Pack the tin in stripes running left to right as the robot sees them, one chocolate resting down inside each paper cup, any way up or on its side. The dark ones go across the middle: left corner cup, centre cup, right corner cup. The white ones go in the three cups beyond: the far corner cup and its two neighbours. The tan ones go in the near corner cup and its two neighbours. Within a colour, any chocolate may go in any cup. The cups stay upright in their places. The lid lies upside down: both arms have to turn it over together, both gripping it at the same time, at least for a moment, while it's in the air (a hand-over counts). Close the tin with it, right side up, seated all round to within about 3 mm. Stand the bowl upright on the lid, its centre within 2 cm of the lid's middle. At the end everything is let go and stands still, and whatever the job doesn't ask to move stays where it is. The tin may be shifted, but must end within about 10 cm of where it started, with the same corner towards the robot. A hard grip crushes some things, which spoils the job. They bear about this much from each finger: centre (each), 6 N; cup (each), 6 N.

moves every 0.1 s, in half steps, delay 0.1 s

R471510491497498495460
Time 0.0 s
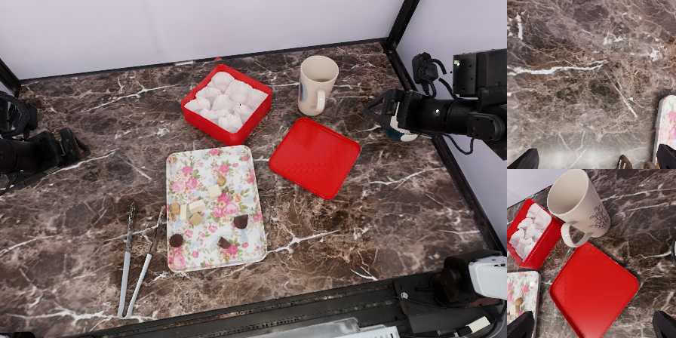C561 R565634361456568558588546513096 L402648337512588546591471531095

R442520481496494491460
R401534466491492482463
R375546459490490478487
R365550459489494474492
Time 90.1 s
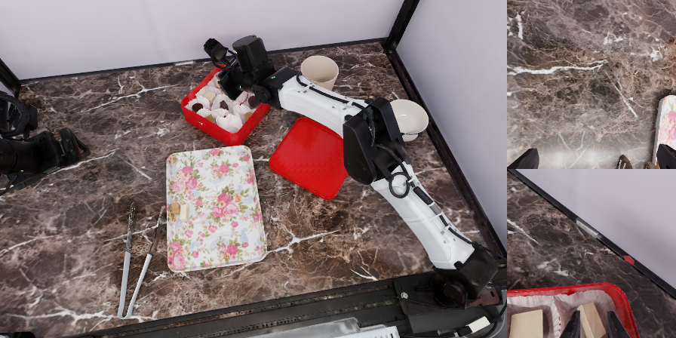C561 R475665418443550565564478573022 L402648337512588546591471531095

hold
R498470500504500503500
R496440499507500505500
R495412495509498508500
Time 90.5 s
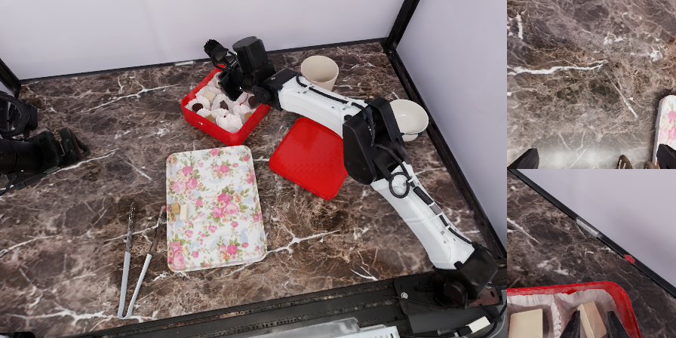C561 R475666418443550565564478573022 L402648337512588546591471531095

R494388491510498510500
R491372458507492505500
R487364425504486501500
R484378373497474491500
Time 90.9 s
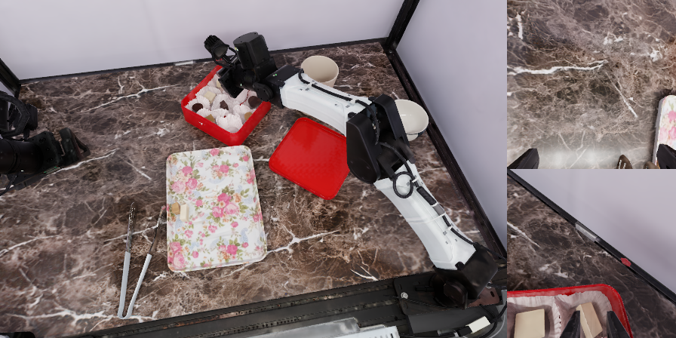C561 R476659415443550565564478573022 L402648337512588546591471531095

R475396337491466484500
R473430312484458477537
R474456304478456474537
R483488302473456469524
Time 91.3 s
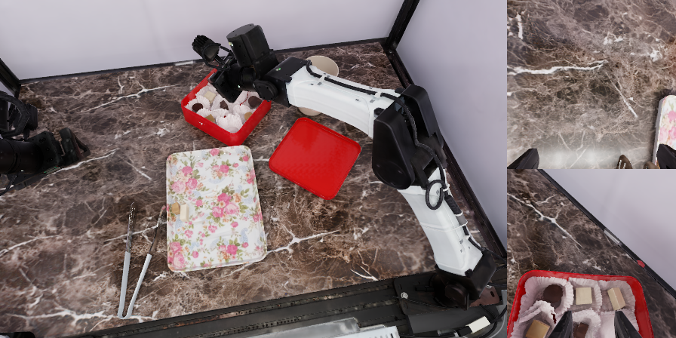C561 R472646392437557553550477583058 L402648337512588546591471531095

R491508301472456464500
R493522302470456464500
R494528300470456462500
R494538306472458464500
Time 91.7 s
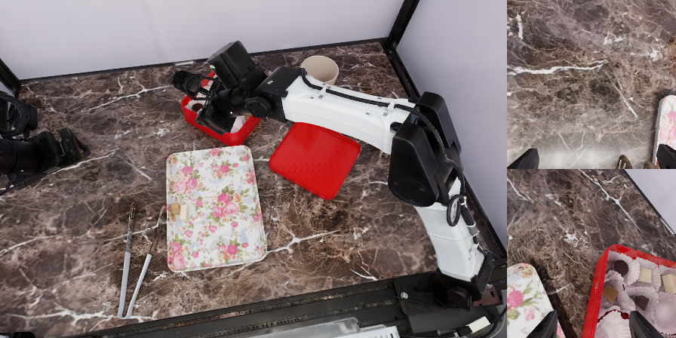C561 R468650365439572533529481594058 L402648337512588546591471531095

R498546311472458466500
R501548327473462469500
R502546342475466471500
R500544366478470476500
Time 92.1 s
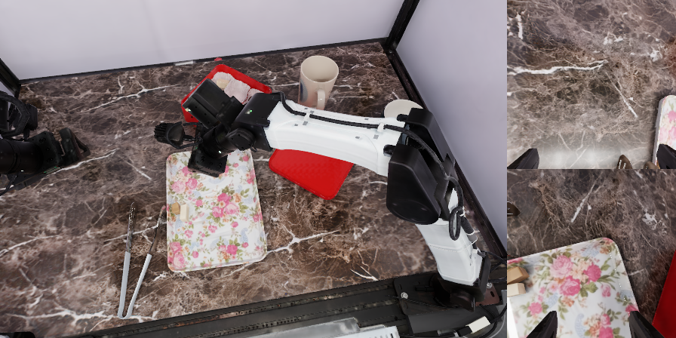C561 R465658340446583515510489599058 L402648337512588546591471531095

R499552380478474476500
R497560402482478478500
R494568420484482479500
R492562442487486483500
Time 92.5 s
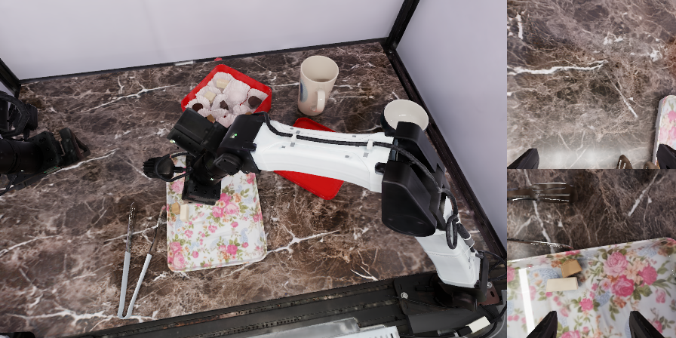C561 R463664326452588504499495600058 L402648337512588546591471531095

R491548460488490488500
R495526473491492492500
R498512479493494495500
R502504478492494497500
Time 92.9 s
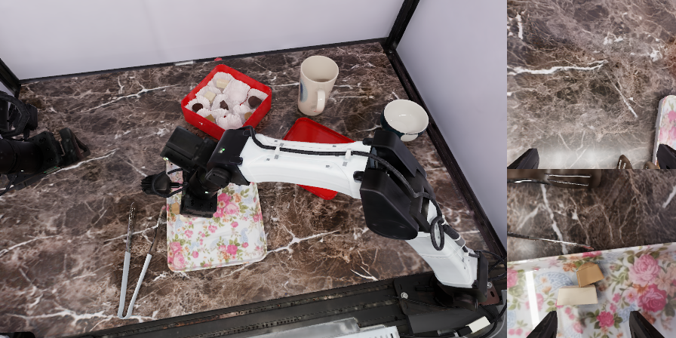C561 R462670324455589502497497600058 L402648337512588546591471531095

R502502478492494497500
R502502480492494497500
R502502480492494497500
R501502482494496497500
R503504484495496495500
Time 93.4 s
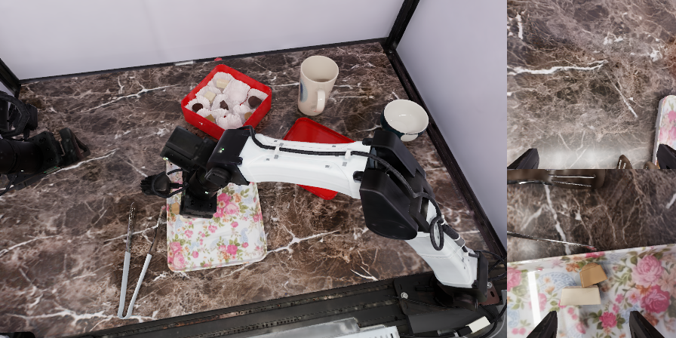C561 R461669323454589500496498600058 L402648337512588546591471531095

R504508489
R503506494
R504504499
hold
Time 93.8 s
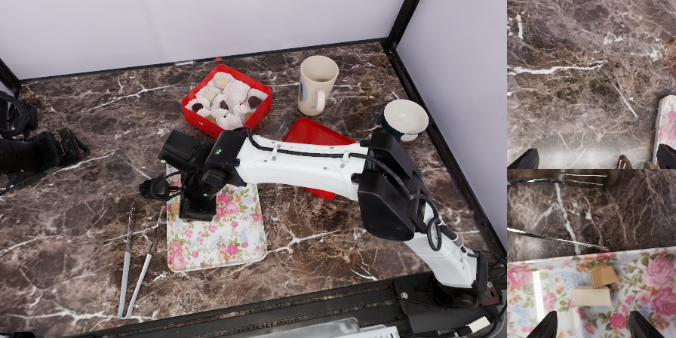C561 R462670321457590497494501600058 L402648337512588546591471531095

hold
R499498504
R499498504
hold
R499498504
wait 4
R494506501502496502500
R490512498502492502500
R486520499502492502500
R482528499502494502500
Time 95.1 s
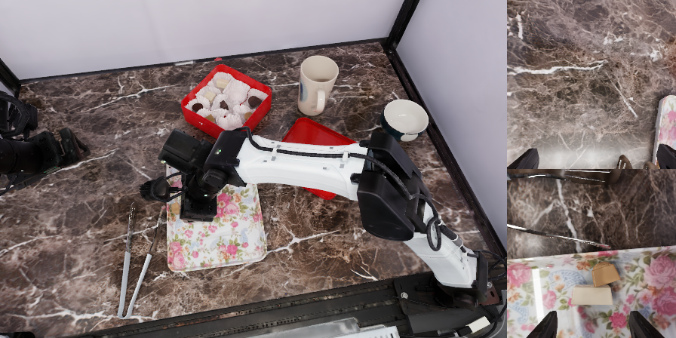C561 R462671321457590497492500600058 L402648337512588546591471531095

R478530498
R478528496
R480516496
R483506495
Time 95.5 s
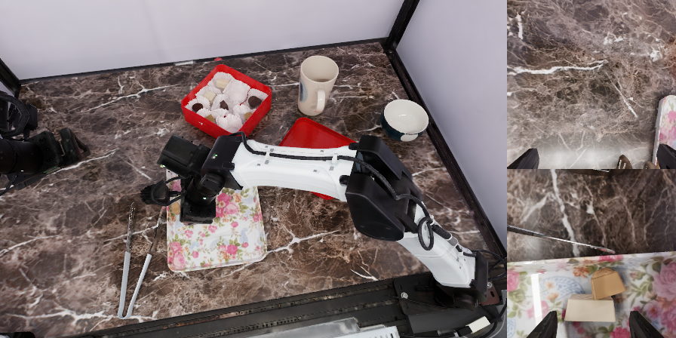C561 R461676321458591496491500600058 L402648337512588546591471531095

R485498495
R485496495
R487496494
R487498494
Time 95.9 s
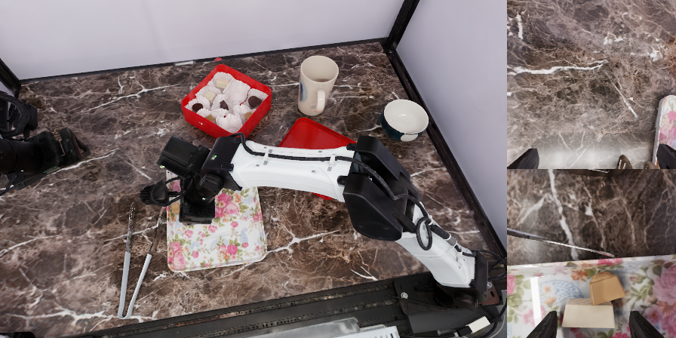C561 R460676321457590497491500600058 L402648337512588546591471531095

R491502494
R495502495
R498502498
R500502500
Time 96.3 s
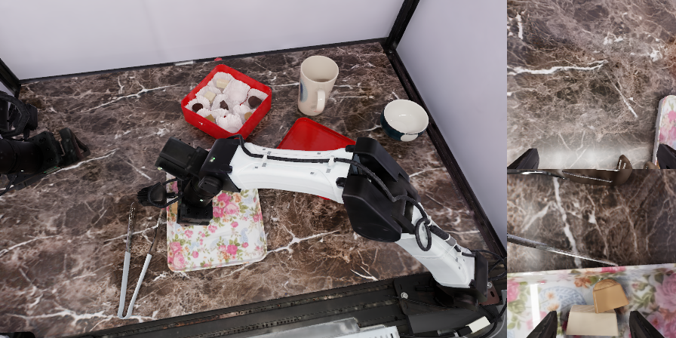C561 R459676320456590497491499600058 L402648337512588546591471531095

hold
hold
hold
hold
R502502500498500498460
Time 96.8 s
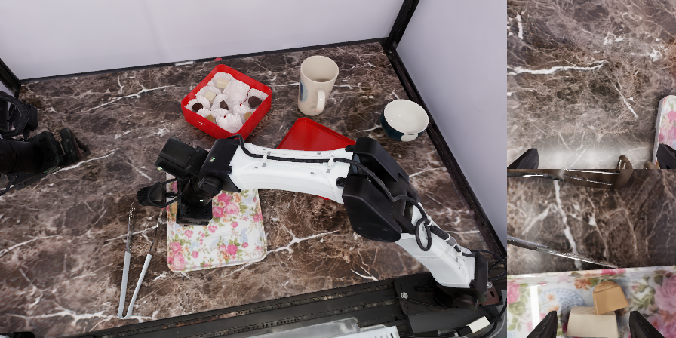C561 R458676320456590497490499600058 L402648337512588546591471531095

R502502500498500498460
R502502500498500498460
R504500501500500498465
R504500501500500498465
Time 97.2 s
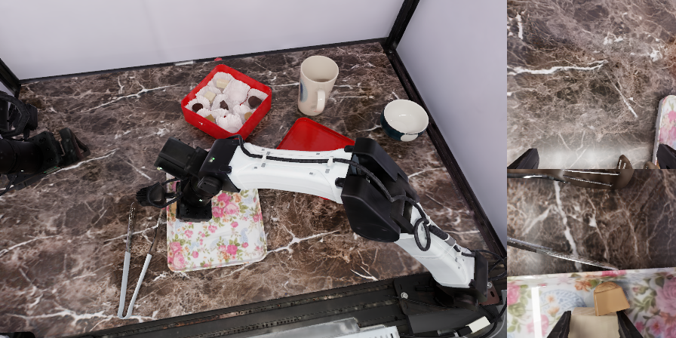C561 R458676320456590496490499600036 L402648337512588546591471531095

R504500501500500498465
R502468502503500505490
R497436504506500511490
R497404516509502518490
R499372530512504524490
R512358571517512528490
R524360606523518529490
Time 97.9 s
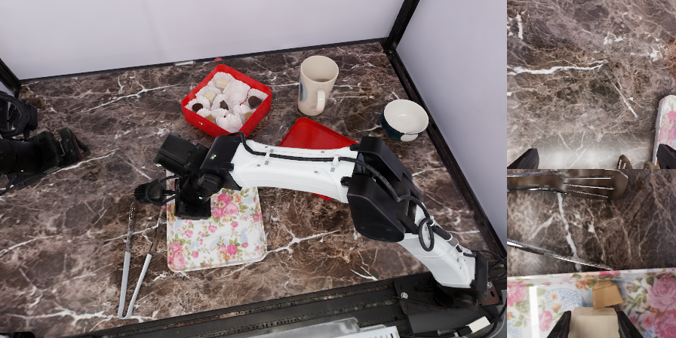C561 R457668321451587498490497599036 L402648337512588546591471531095

R542392650526526523490
R553424678527532519490
R558448687528534515490
R558456683530534514490
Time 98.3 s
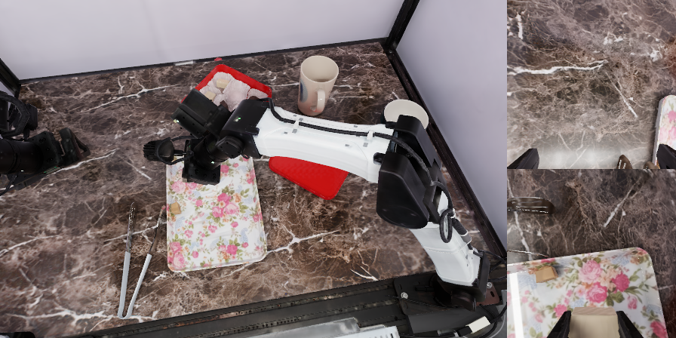C561 R464658344445583512505489599036 L402648337512588546591471531095

R557452681532534514490
R553450680534532514490
R553452680532532514490
R550454684532532514490
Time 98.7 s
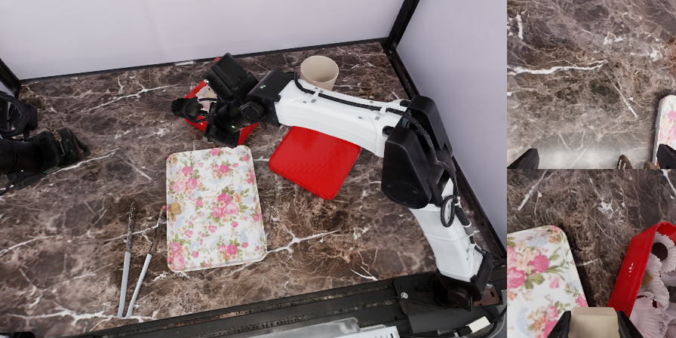C561 R474655369446579529521479596036 L402648337512588546591471531095

R543464677530532512490
R544478662529530509490
R539486641525526507490
R536488626522524504490
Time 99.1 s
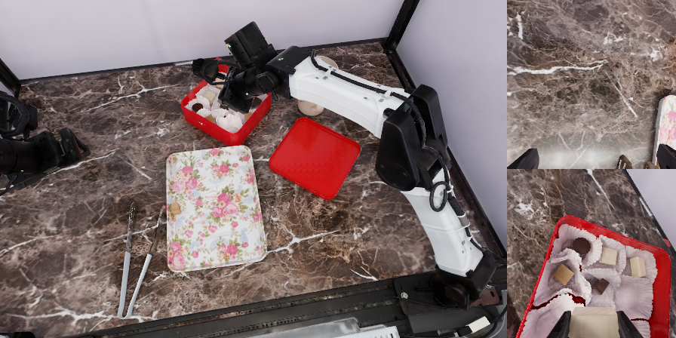C561 R481654392448573544535471589036 L402648337512588546591471531095

R531488611520522504490
R529494599518520503490
R528510568510516500490
R524520547507512497490
